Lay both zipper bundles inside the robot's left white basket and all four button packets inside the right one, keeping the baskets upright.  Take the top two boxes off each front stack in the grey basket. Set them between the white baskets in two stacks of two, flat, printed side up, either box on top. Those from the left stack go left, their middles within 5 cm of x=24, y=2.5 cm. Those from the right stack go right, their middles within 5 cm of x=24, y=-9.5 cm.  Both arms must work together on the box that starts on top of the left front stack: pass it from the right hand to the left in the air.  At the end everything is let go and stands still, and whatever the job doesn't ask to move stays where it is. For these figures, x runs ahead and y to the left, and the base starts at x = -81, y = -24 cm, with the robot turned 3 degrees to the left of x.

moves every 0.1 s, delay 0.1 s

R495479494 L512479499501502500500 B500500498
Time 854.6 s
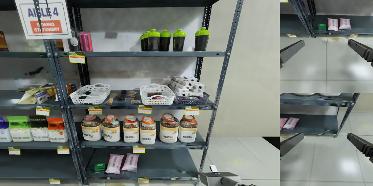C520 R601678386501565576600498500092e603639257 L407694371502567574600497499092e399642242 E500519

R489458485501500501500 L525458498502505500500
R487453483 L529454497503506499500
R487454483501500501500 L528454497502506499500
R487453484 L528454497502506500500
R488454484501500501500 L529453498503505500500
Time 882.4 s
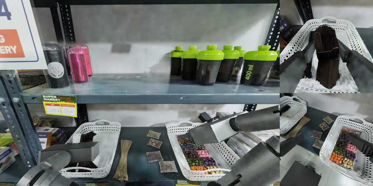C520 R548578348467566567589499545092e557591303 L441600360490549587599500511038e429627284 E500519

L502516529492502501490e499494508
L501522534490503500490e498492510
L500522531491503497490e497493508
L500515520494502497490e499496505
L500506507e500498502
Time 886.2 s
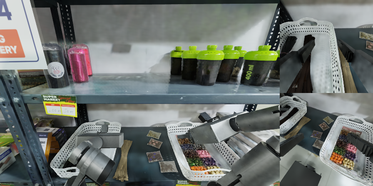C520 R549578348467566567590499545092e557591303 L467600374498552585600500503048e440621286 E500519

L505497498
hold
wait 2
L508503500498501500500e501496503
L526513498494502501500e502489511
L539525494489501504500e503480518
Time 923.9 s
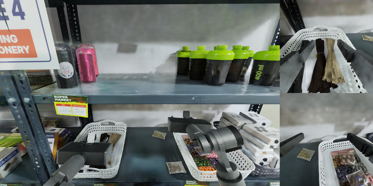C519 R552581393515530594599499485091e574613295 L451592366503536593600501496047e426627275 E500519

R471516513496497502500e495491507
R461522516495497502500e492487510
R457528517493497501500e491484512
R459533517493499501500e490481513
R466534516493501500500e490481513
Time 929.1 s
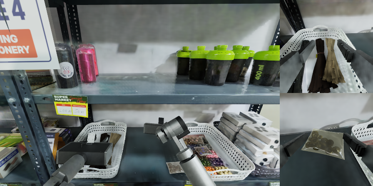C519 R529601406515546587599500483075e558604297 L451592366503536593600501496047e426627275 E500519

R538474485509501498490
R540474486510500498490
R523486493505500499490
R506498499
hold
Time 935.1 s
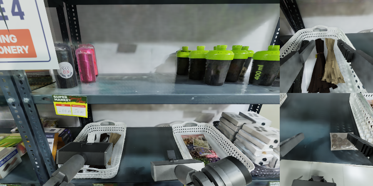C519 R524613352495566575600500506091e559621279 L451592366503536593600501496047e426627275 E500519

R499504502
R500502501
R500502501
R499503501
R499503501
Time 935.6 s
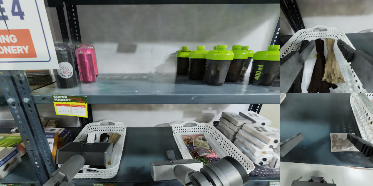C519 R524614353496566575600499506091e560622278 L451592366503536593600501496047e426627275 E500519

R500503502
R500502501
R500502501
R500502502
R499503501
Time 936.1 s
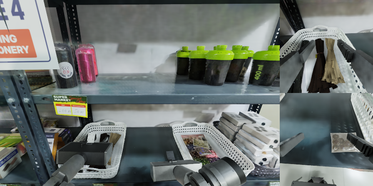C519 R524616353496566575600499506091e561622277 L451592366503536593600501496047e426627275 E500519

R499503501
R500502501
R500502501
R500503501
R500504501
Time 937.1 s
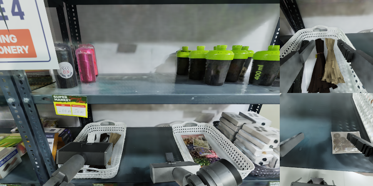C519 R524619354496566575600499506091e562624276 L451592366503536593600501496047e426627275 E500519

R500504500
R500502500
R500502499
R500503499
R500503500
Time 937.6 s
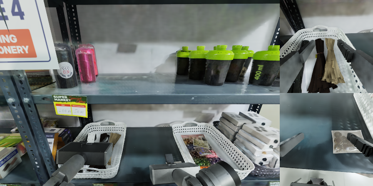C519 R524620354495566575600499507091e563625275 L451592366503536593600501496047e426627275 E500519

R500500500
R500500500
R500500500
R500499500
R500498499
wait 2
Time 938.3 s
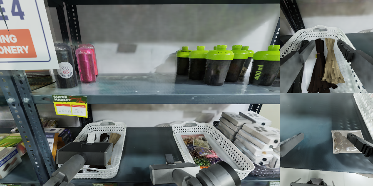C519 R524620355496566575600499507091e563625275 L451592366503536593600501496047e426627275 E500519

hold
R498501500
R495501500
R491500501
R488500501
R486500500
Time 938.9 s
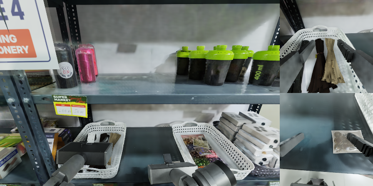C519 R522620355496566575600499506091e561624275 L451592366503536593600501496047e426627275 E500519

R486500500
R489500500
R490500500
R489500500
R496489499
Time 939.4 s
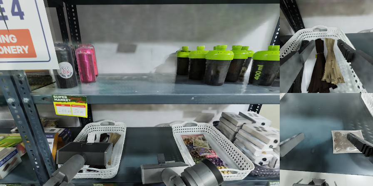C519 R515621355496566575600499506091e558622275 L451592366503536593600501496047e426627275 E500519

R504479498
R507485499
R508493498
R509496498
R508497499
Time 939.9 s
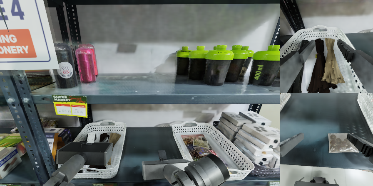C519 R517615354496567575600500506091e556620278 L451592366503536593600501496047e426627275 E500519

R506497499
R506497498
R505498499
R504498500
R504498499
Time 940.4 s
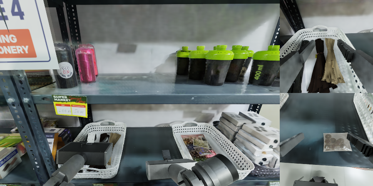C519 R520614353496567574600500506091e557620278 L451592366503536593600501496047e426627275 E500519

R504498499
R504498499
R503498499
R503498499
R503498500
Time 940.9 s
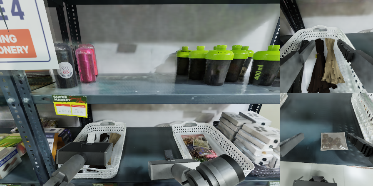C519 R523613352496567574600500506091e558620279 L451592366503536593600501496047e426627275 E500519

R504498500
R504498499
R503499499
R503499499
R504498500
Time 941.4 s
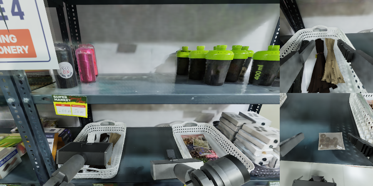C519 R524613352496567574600500506091e559620279 L451592366503536593600501496047e426627275 E500519

R504498500
R502499499
hold
hold
hold
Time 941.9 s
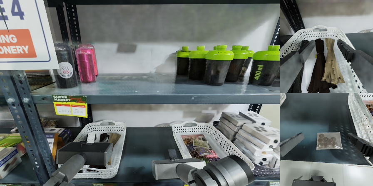C519 R526612352496567574600500506091e559621279 L451592366503536593600501496047e426627275 E500519

hold
R501503503
R503507504500502500500
R504508504500504500500
R503507504500503500500
R502507503500502500500
R502506503500502500500
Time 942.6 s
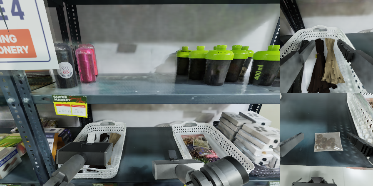C519 R527615354498566575600500503091e560622278 L451592366503536593600501496047e426627275 E500519

R502504502
R501504501500501500500
R501505501
R501505501
R500504501
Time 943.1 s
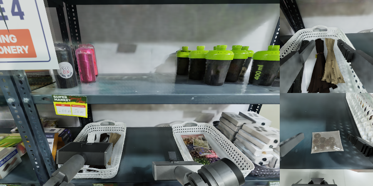C519 R528618355500566575600500501091e561623277 L451592366503536593600501496047e426627275 E500519

R500503501
R500504501500501500500
R501504501
R501503501
R500503501
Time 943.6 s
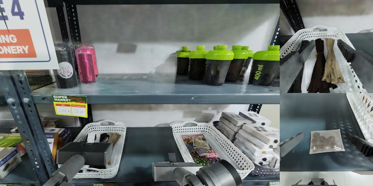C519 R528620355500566575600500500091e562624276 L451592366503536593600501496047e426627275 E500519

R500504501
R500504501
R500503501
R501503501500501500500
R501503501
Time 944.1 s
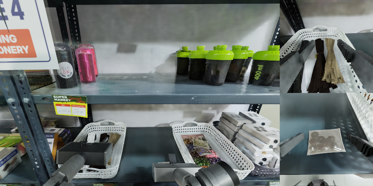C519 R528622356501566575600500499091e563625275 L451592366503536593600501496047e426627275 E500519

hold
hold
hold
hold
R500500500500500500460
R500500500500500500460
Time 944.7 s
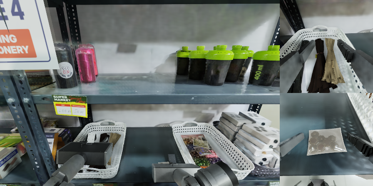C519 R528622356501566575600500499086e563625275 L451592366503536593600501496047e426627275 E500519

R500500500500500500460
R500500500500500500460
R500499500500500500460
R500499500500500500460
R500481494501501500490
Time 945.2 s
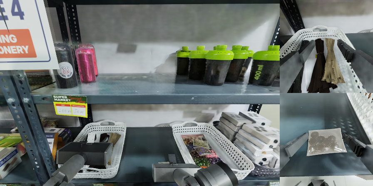C519 R528622356501566575600500499073e563624275 L451592366503536593600501496047e426627275 E500519

R500462487
R502455487503501500490
R505455487505500501490
R517461497508500500490
R528467506510500500490
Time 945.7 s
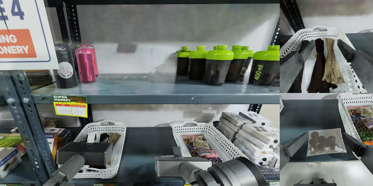C519 R531604350502562578600500498073e558618282 L451592366503536593600501496047e426627275 E500519

R534471510511500500490
R536473512512500500490
R538474513512501500490
R537474513512501500490
R521486507507500499490
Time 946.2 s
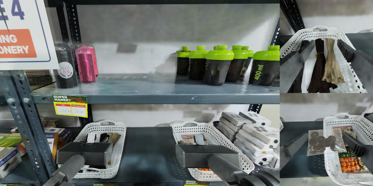C519 R550588356503543590600500497073e569619287 L451592366503536593600501496047e426627275 E500519

R505498501
hold
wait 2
R507509505496500500490e503500501
R525534515487501498490e514503499
R544559520478501498490e526506497
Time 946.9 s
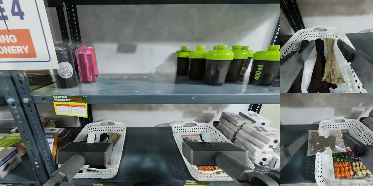C519 R556590359503545589600499497073e575620287 L451592366503536593600501496047e426627275 E500519

R554568517475500501490e533506495
R550559509478500503490e531505495
R533537503487500503490e520503496
R513513500495500501490e508501497
R503503499
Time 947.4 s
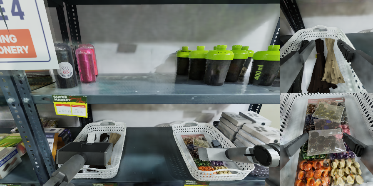C519 R577616365502572570600500498073e588623285 L451592366503536593600501496047e426627275 E500519

hold
hold
hold
R500500500500500500520
R500501499500500500520
R500501499500500500515
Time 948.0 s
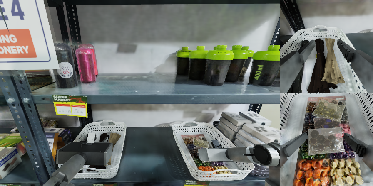C519 R577617365502572569600499498083e588623285 L451592366503536593600501496047e426627275 E500519

hold
hold
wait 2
R499479497504501500500
R498459495508501501500
R504457492512499501500
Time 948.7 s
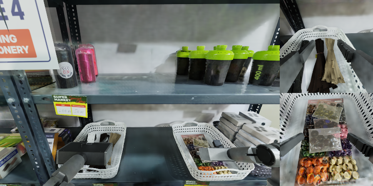C519 R578612364502570571600500497091e588622286 L451592366503536593600501496047e426627275 E500519

R509461489514498500500
R519464486512497500500
R528466483510496500500
R531466482510496500500
R530466482510495500500
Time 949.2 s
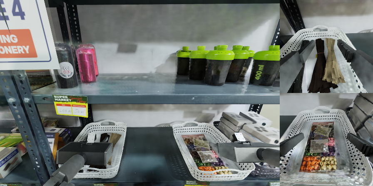C519 R587591357497553585600501502091e594618290 L451592366503536593600501496047e426627275 E500519

R530466482509495500500
R531465482509496500500
R518480491506498500500
R504495498
hold
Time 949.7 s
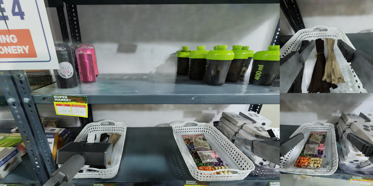C519 R600576349492540591600500509091e604611295 L451592366503536593600501496047e426627275 E500519

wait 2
B495501500
B491502500
B486502500
B483502500
B483502500
B487502500
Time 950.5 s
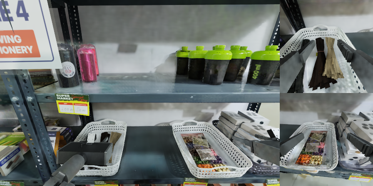C519 R599582350491540591600500509091e604617297 L450597367503536593600501497047e426632276 E500519

B492502500
hold
hold
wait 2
R504500502e502498501
R513499507498500501500e505496502
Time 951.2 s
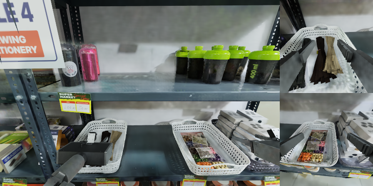C519 R603578347491540591600500510091e608613293 L454593364503536593600501497047e429629272 E500519

R525499512496499501500e511492504
R537498516496499501500e515490504
R544499518496499502500e517489503
R548500518497498503500e519488502
R549501516497497504500e520487502
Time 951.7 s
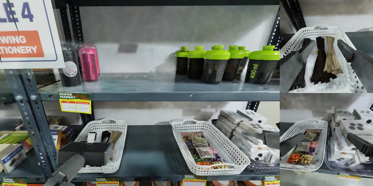C519 R620578355487546588599503513091e614609295 L454593364503536593600501497047e429629272 E500519

R546501514498497504500e520486502
R541502511499497504500e518488500
R534502508500497503500e516490500
R525501506501497502500e512492500
R514500503e507495500
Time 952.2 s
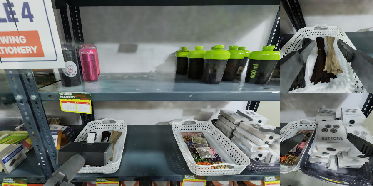C519 R641579361479547586598509519091e623603295 L454593364503536593600501497047e429629272 E500519

R505500501e503498500
hold
hold
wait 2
R500501502500500501500 L500500500500500500540
R500502503 L500500500500500500540
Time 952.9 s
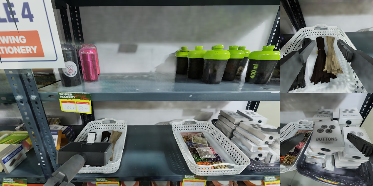C519 R644579362478546586597510520091e625602295 L454593364503536593600501497053e429629272 E500519

R500502503499501501500 L500499500500500500533
R500501502 L500500500500500500520e511500492
R500501502e504504494 L500500500500500500507e513500489
R500501503500501501500e504505493
R500502503
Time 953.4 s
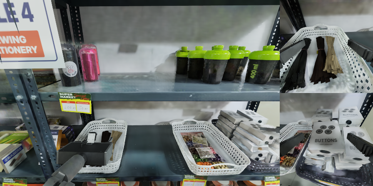C519 R644580364478546586598511519091e625603295 L454593364503536593600500497091e432629270 E500519

R500502502
R500501502500501501500 Le512500490
R499501503 Le513499490
R499502503499501501500
R500502502e504503495
